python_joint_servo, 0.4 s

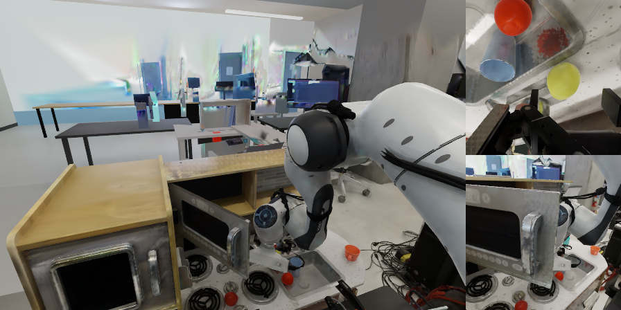R joints 3 58 -10 -97 -103 166 137, 660 -68 58, 44 -35 -83, 62 79 0, 68. Camera 6 306 720, 90 -27 -33, -29 -96 0
arm.servo_j([0.045, 1.011, -0.166, -1.700, -1.789, 2.903, 2.396])
arm.gripper.move(0.068)

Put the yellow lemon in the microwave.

arm.servo_j([0.011, 1.135, -0.162, -1.563, -1.769, 2.914, 2.367])
